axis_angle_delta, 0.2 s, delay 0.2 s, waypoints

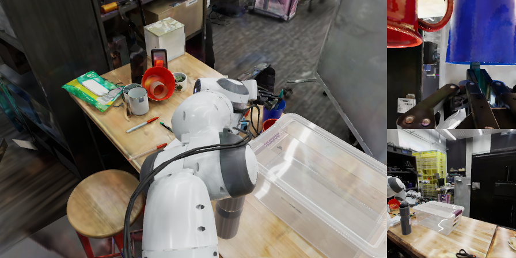R 793 403 114, 85 -36 -37, 38 92 -3, 12. Camera 2 -9 807, 47 52 -71, 74 -68 0

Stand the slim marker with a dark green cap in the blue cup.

position: 0.1 0.2 0.5; rotation: -0.87 0.12 0.49 0.7; gripper: 0.0
